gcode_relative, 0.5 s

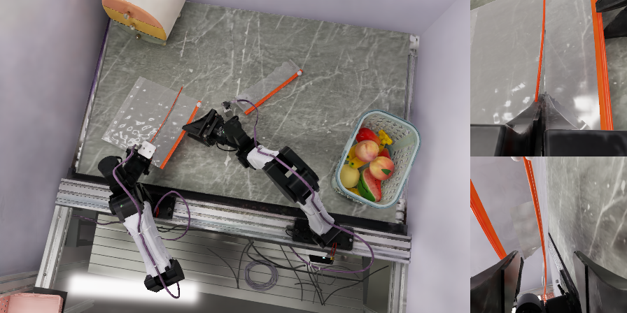R 270 194 67, 31 92 -25, -9 -23 -97, 55. L 179 304 113, 89 -22 -40, -31 -93 -18, 2. Camera -52 -11 1371, 19 3 -98, 17 -99 0

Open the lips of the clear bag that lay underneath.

T1 G91 G1 X4.5 Y12.7 Z-4.0 A0.0 B0.0 C0.0 S54.8
T2 G91 G1 X0.0 Y0.3 Z0.2 A0.1 B-0.2 C0.0 S0.0
